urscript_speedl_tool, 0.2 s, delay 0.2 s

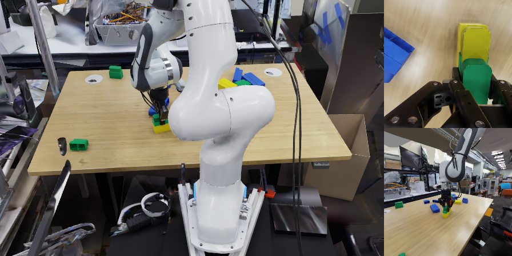R -133 863 1168, 0 100 0, 38 0 -93, 31. Camera 917, 0 61 79, 100 1 0

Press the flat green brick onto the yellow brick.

speedl(in_tool([0.000, -0.001, -0.013, 0.00, 0.00, 0.00]), a=5)
rq_move(86)
